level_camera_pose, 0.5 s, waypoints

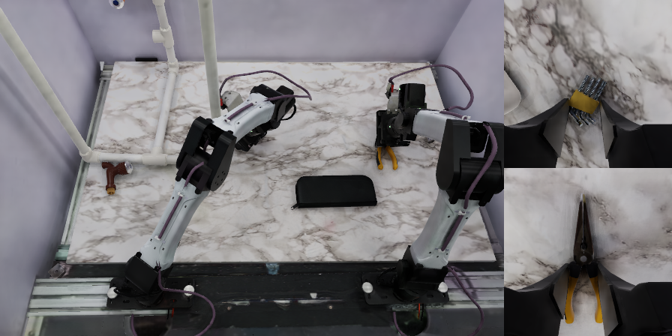R 409 923 629, 0 86 51, 100 -1 1, 36. L -20 923 630, -54 77 33, 53 1 85, 40. Camera 942, 1 86 50, 100 -1 0
R602731407500586551600499501036 L495731408446577533553501585040

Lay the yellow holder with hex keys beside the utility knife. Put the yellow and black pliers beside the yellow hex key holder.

R597716401499586550600500502026 L498719401445577534552500585030
